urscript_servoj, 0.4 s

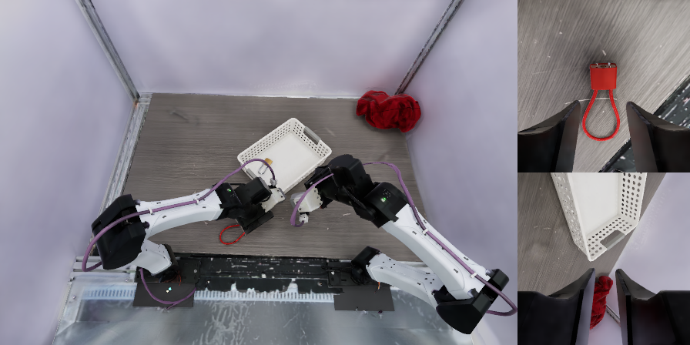R joints 40 54 56 -47 2 -89, 241 -154 225, 55 44 -71, 56 44 70, 25. L joints -59 85 54 -36 -1 1, 154 47 67, 20 -33 -92, -87 -50 -1, 50. Camera -138 22 933, 48 0 -88, 1 -100 1
servoj([0.6927, 0.9504, 0.9727, -0.8119, 0.0265, -1.5484]) # right
rq_move(184) # right
servoj([-1.0365, 1.4824, 0.9425, -0.6284, -0.0088, 0.0127]) # left
rq_move(110) # left

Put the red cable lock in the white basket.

rq_move(187) # right
servoj([-1.0315, 1.5762, 0.9188, -0.5089, 0.0004, 0.0143]) # left
rq_move(107) # left
